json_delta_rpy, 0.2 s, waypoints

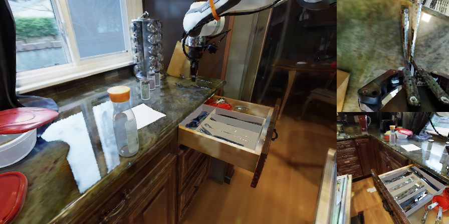R 717 -126 49, 0 -1 -100, -47 88 -1, 8. Camera 201 606 326, 61 -63 -47, -72 -69 0

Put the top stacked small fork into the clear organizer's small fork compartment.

{"arm": {"position": {"x": -81.8, "y": 29.8, "z": 19.9}, "rotation": {"roll": 0.3, "pitch": 0.6, "yaw": -3.8}, "grip": 0.00}}
